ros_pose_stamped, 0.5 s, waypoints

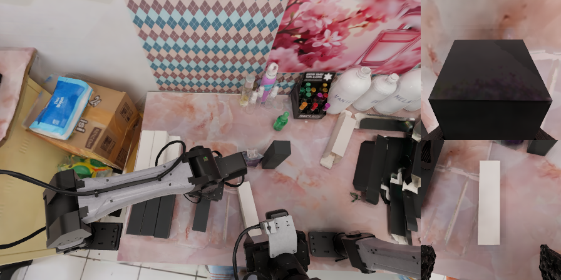R 29 -126 188, 51 11 -85, 21 -98 0, 83. L 139 23 68, -8 0 -100, -14 -99 1, 39. Camera 59 -1 725, 36 2 -93, 3 -100 -1
right_pose: {position: {x: 0.0293, y: -0.1261, z: 0.1879}, orientation: {x: -0.958, y: -0.099, z: -0.269, w: 0.029}}
right_gripper: {position: 0.0832}
left_pose: {position: {x: 0.1393, y: 0.0234, z: 0.0679}, orientation: {x: 0.997, y: -0.071, z: -0.042, w: 0.001}}
left_gripper: {position: 0.0391}

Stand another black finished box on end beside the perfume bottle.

right_pose: {position: {x: 0.0295, y: -0.1262, z: 0.1880}, orientation: {x: -0.958, y: -0.099, z: -0.269, w: 0.028}}
right_gripper: {position: 0.0830}
left_pose: {position: {x: 0.1470, y: -0.0043, z: 0.1395}, orientation: {x: 0.938, y: -0.286, z: 0.188, w: 0.058}}
left_gripper: {position: 0.0364}
